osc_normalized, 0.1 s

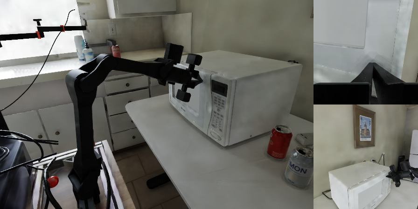R 523 128 272, 92 13 -38, 37 6 93, 0. Camera 56 -463 517, 36 83 -42, 90 -43 -6

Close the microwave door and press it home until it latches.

[0.000, 0.000, 0.000, 0.000, 0.003, 0.002, 1.00]
